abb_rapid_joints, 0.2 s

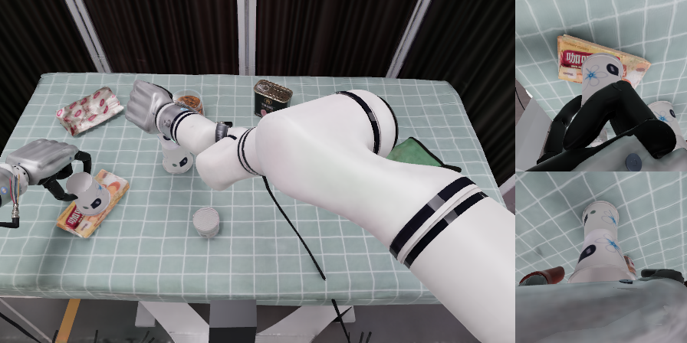R joints 116 -114 -16 -44 -15 30 -48, 511 176 151, 31 -11 -94, 40 92 3, 89, tips -19 80 134, -25 154 144, -26 81 86, -46 82 82, -62 81 71. L joints -24 -69 -14 -90 70 36 18, 387 343 88, -6 -36 -93, 99 -17 0, 42, tips 8 94 121, 24 129 145, 27 81 88, 40 86 67, 56 85 55. Camera 20 -17 707, 56 0 -83, 3 -100 2
T_ROB_R: MoveAbsJ [116.1,-113.7,-16.0,-44.2,-14.6,30.1,-48.1], vmax, fine, tool0;
T_ROB_R: g_MoveTo 88.9;
T_ROB_R: Set_thumb [-18.7,80.2,134.2];
T_ROB_R: Set_index [-25.5,154.4,143.6];
T_ROB_R: Set_middle [-25.6,81.3,86.2];
T_ROB_R: Set_ring [-45.7,82.1,82.0];
T_ROB_R: Set_little [-61.6,81.3,70.8];
T_ROB_L: MoveAbsJ [-24.1,-68.9,-14.4,-89.9,69.6,36.1,17.6], vmax, fine, tool0;
T_ROB_L: g_MoveTo 42.0;
T_ROB_L: Set_thumb [7.6,94.2,121.2];
T_ROB_L: Set_index [24.3,129.3,145.1];
T_ROB_L: Set_middle [26.9,81.1,87.8];
T_ROB_L: Set_ring [39.6,85.5,67.1];
T_ROB_L: Set_little [55.5,85.2,54.5];

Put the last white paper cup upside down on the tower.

T_ROB_R: MoveAbsJ [118.3,-110.7,-15.7,-48.9,-12.4,31.3,-49.3], vmax, fine, tool0;
T_ROB_R: g_MoveTo 95.8;
T_ROB_R: Set_thumb [-18.6,80.8,133.8];
T_ROB_R: Set_index [-25.6,153.5,143.7];
T_ROB_L: MoveAbsJ [-24.3,-66.7,-14.8,-92.3,68.3,35.8,18.3], vmax, fine, tool0;
T_ROB_L: g_MoveTo 37.7;
T_ROB_L: Set_thumb [7.7,94.0,121.5];
T_ROB_L: Set_index [24.3,129.5,145.2];
